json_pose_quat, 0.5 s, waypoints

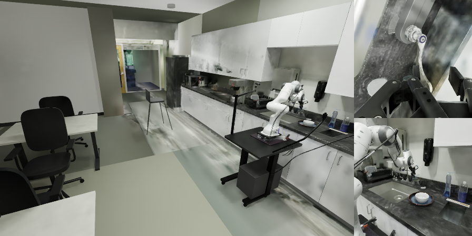R 795 126 142, 51 3 -86, 80 34 49, 46. Camera -1986 -1243 895, 42 84 -35, 90 -45 0
{"arm": {"position": [0.795, 0.126, 0.142], "rotation": [0.209, 0.550, 0.791, 0.165], "gripper": 0.046}}

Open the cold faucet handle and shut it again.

{"arm": {"position": [0.759, 0.118, 0.152], "rotation": [0.189, 0.586, 0.773, 0.152]}}
